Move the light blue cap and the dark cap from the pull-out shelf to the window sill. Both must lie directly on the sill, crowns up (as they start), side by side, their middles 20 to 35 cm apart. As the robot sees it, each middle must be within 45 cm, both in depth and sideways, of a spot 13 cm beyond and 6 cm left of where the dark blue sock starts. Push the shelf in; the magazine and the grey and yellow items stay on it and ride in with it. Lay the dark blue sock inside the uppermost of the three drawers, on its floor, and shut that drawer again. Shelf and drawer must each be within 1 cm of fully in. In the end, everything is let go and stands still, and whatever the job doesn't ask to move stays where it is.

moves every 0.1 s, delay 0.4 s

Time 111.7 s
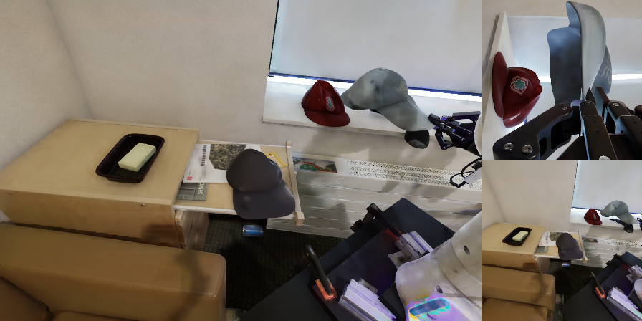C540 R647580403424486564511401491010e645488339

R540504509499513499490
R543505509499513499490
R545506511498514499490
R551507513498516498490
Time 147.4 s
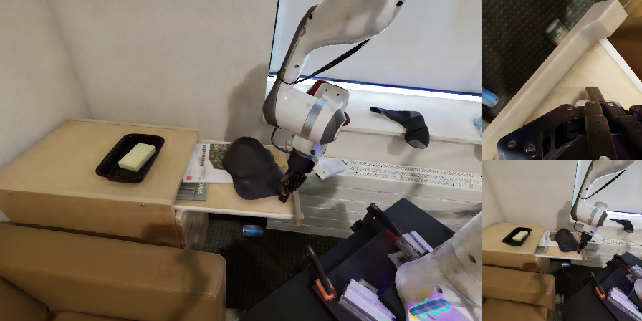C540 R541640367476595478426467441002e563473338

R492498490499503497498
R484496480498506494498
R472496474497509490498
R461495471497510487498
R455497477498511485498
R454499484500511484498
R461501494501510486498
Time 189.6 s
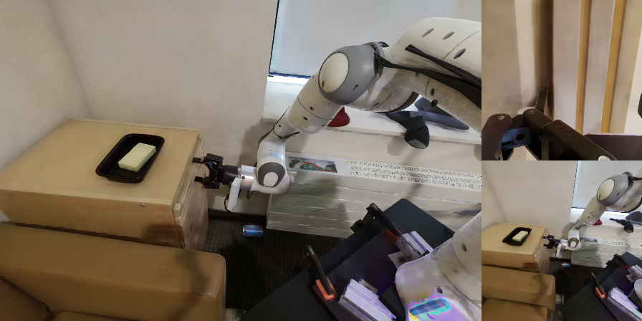C540 R462643404401491507509400500090e568543364

R506474497501499503500
R506474497501499503500
R505474497501499504500
R502474497500499504500
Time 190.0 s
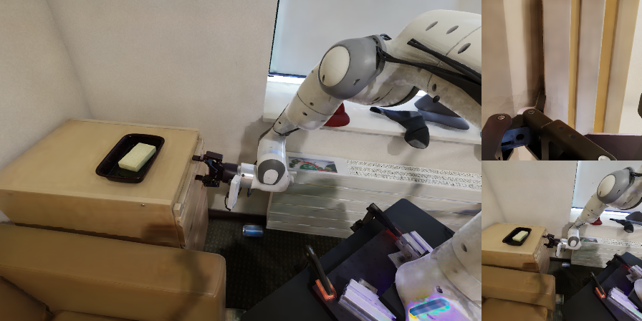C540 R462642405401492508508400501090e567540364

R499474498500499505500
R497474498500499506500
R495474498500499506500
R498473498500499507500
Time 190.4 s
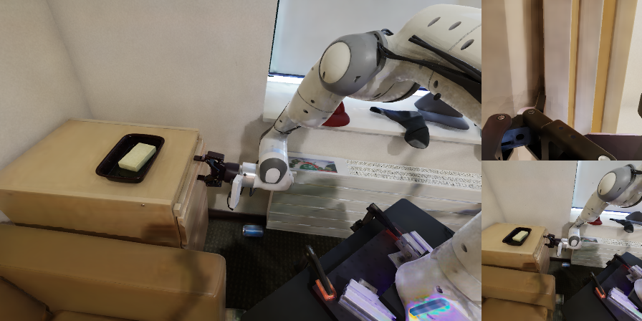C540 R464642404400495508505400500090e567538364

R501473498500499507500
R505472497500499507500
R507471497500499507500
R519471497500499507500
R530471496499499507500
R547472495499499508500
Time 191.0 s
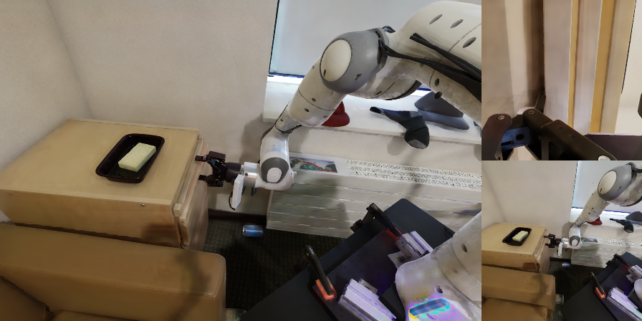C540 R465642404400495508505400500090e567537365

R560473494499499508500
R569475493500499508500
R572476493500499507500
R572477493500500507500
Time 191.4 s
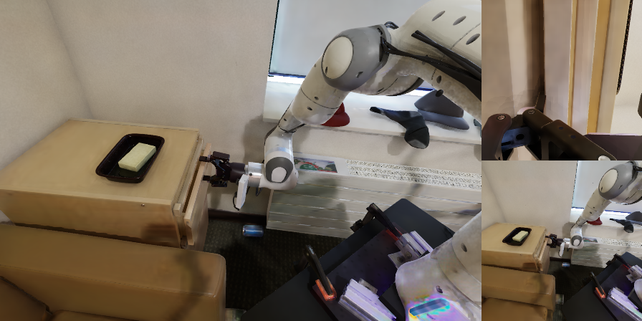C540 R470642404400496508504400500090e569535365

R571479494500500507500
R570480494500499506500
R569481494500499506500
R561486494500499505500
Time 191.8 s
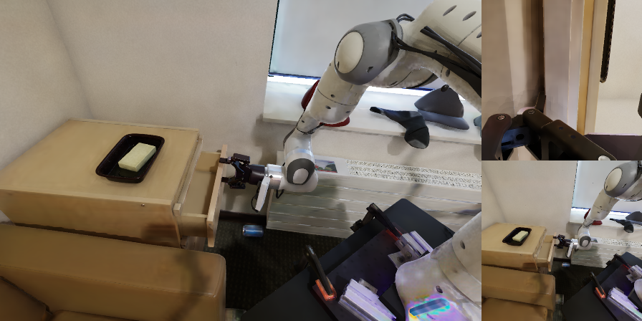C540 R488642403400495508505400500090e576532368

R554490495500499503500
R542496495500499501500
R533502496500499499500
R527509496500499497500
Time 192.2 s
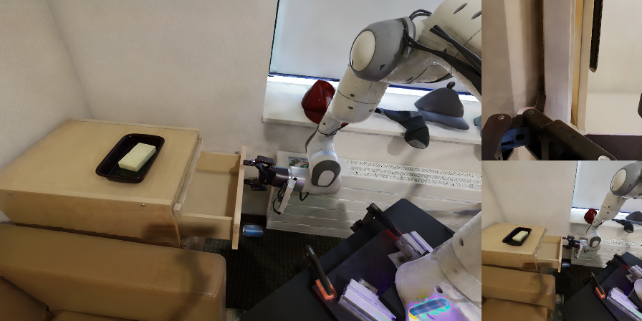C540 R509642401400495508505400500090e585530370

R526515496500499495500
R521515497500499496500
R517514497500499496500
R513514497500500497500
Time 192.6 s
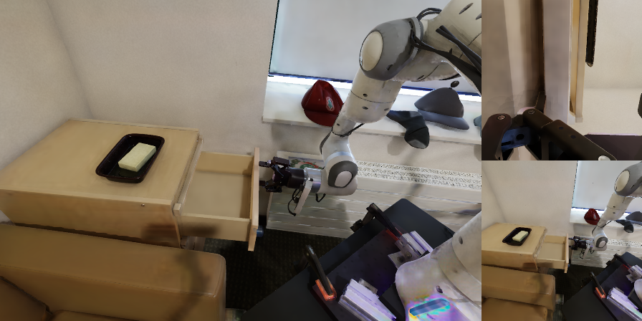C540 R520643400400496508504400501090e590529370

R511514496
R510514496
R510514496
R509514496
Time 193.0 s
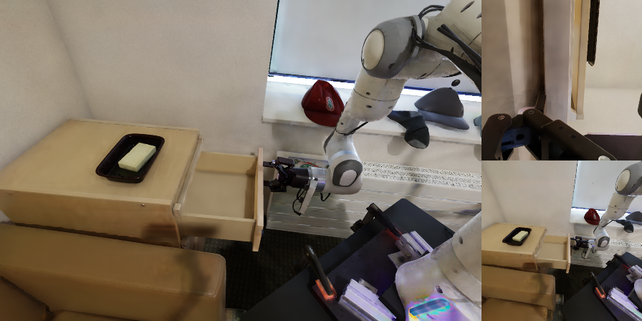C540 R524643400400498508502400501090e590528370

R508514496
R507514496
R505514495
R502514494
R497514493499498498500
